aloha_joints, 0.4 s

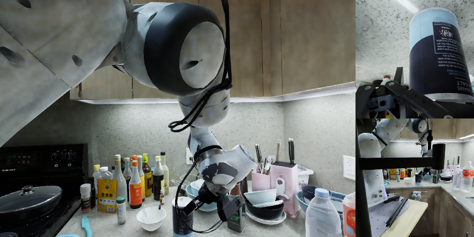R joints -49 48 34 -103 26 137 -116, 643 -82 108, 20 63 -75, -95 30 0, 88. Camera -2 -307 477, 92 39 0, 39 -92 -2
[-0.856, 0.830, 0.598, -1.795, 0.462, 2.400, -2.020, 1.00]

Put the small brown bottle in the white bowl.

[-0.924, 0.661, 0.614, -1.799, 0.484, 2.284, -1.913, 1.00]
